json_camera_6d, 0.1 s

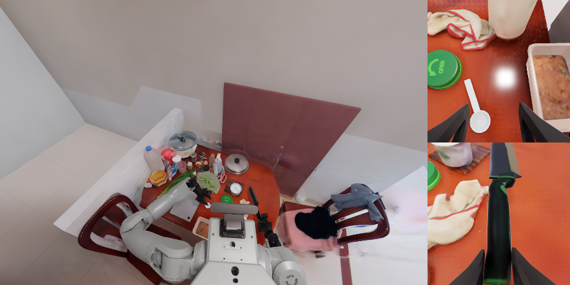R 348 579 1215, -10 -18 98, 99 -10 9, 28. L -40 449 1228, 60 74 30, -43 61 -66, 51. Camera 1383, -1 -69 -72
{"right": {"position": [0.348, 0.579, 1.215], "rotation": [-0.079, -0.979, -0.187, 0.991, -0.097, 0.088], "gripper": 0.028}, "left": {"position": [-0.040, 0.449, 1.228], "rotation": [0.677, -0.261, -0.688, -0.433, 0.615, -0.659], "gripper": 0.051}}

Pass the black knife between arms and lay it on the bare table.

{"right": {"position": [0.359, 0.616, 1.213], "rotation": [0.010, -0.983, -0.181, 1.000, 0.011, -0.003], "gripper": 0.000}, "left": {"position": [-0.058, 0.485, 1.226], "rotation": [0.711, -0.272, -0.648, -0.413, 0.585, -0.698], "gripper": 0.047}}
